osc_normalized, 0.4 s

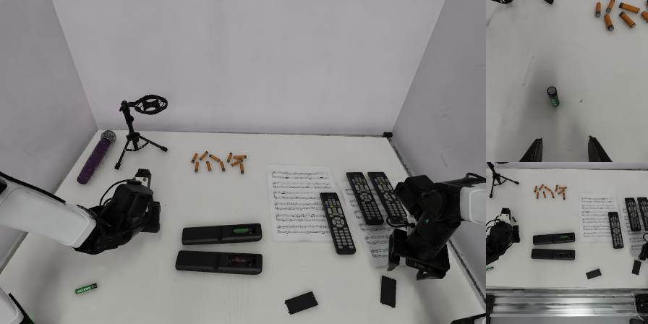R 182 -360 53, 1 -1 -100, 35 94 -1, 56. L 342 250 54, 81 -1 -59, -3 -100 -2, 40. Camera -176 7 670, 76 0 -65, 1 -100 2

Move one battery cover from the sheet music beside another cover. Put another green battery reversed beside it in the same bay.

[0.000, -0.002, 0.000, 0.000, 0.000, 0.000, -0.19, -0.013, 0.031, -0.050, 0.010, 0.017, 0.019, 0.15]
